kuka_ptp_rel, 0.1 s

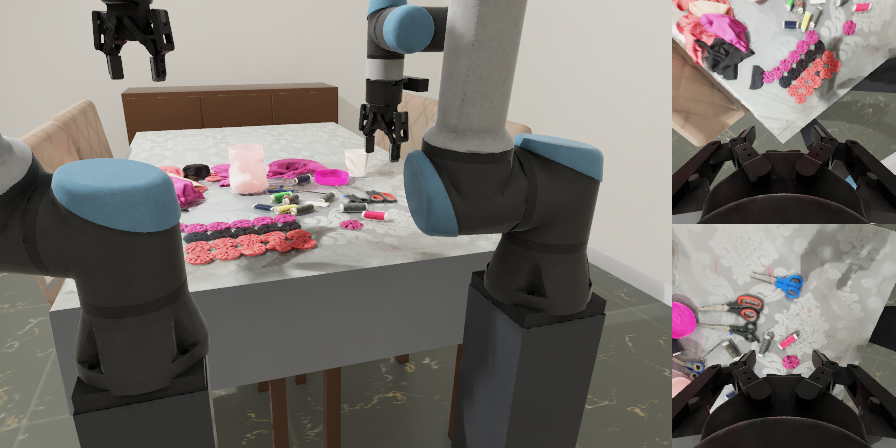R joints -186 -95 128 -124 -90 71, 405 -183 142, 2 0 -100, -97 -23 -2, 85. L joints -205 -116 116 -89 -90 17, 330 274 316, 0 1 -100, -67 -74 0, 85. Camera -536 196 371, 90 -26 -36, -28 -96 0

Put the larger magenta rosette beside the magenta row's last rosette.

R: PTP_REL {A1 1.45, A2 1.83, A3 1.14, A4 -2.87, A5 0.04, A6 4.14}
